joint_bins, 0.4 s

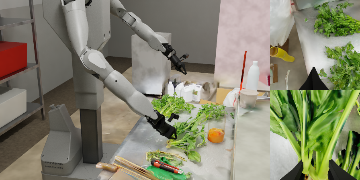R joints -22 -31 32 36 -10 5 41, 609 -373 42, 47 48 -74, 72 -70 0, 32. L joints 33 51 -66 -86 65 20 -13, 640 233 234, 66 -26 -70, -38 -92 -1, 0. Torso joints -144. Base. Head -17 66. Camera 695 -1955 893, -18 92 -34, 98 19 0

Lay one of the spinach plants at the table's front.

144 110 121 176 122 99 128 83 128 128 128 128 128 128 128 0 128 128 128 128 128 128
